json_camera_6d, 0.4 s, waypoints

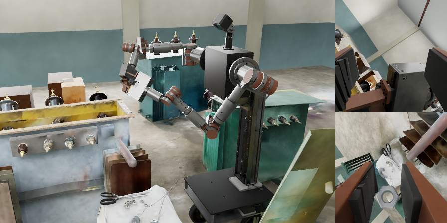R -249 -127 1894, -21 93 -31, 43 37 82, 20. L -227 -182 1780, -78 -46 42, 50 -87 -3, 56. Camera 978, 0 -94 -34
{"right": {"position": [-0.249, -0.127, 1.894], "rotation": [-0.878, -0.040, 0.478, 0.431, 0.371, 0.823], "gripper": 0.020}, "left": {"position": [-0.227, -0.182, 1.780], "rotation": [-0.380, -0.189, -0.906, 0.497, -0.867, -0.027], "gripper": 0.056}}

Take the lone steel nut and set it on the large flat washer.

{"right": {"position": [-0.265, -0.075, 2.049], "rotation": [-0.857, -0.515, -0.026, -0.049, 0.031, 0.998], "gripper": 0.016}, "left": {"position": [-0.227, -0.182, 1.780], "rotation": [-0.378, -0.188, -0.906, 0.498, -0.867, -0.028], "gripper": 0.056}}
